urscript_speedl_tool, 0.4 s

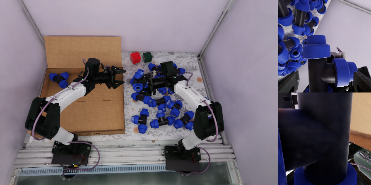R 45 755 466, -94 34 -5, 32 82 -47, 54. L -34 761 532, 88 33 35, 14 -87 47, 63. Camera 989, 6 87 50, 100 -7 0

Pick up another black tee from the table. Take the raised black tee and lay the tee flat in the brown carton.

speedl(in_tool([0.001, -0.001, 0.000, 0.00, 0.01, 0.00]), a=5) # right
rq_move(145) # right
speedl(in_tool([0.001, -0.002, 0.000, -0.01, 0.00, 0.00]), a=5) # left
rq_move(84) # left
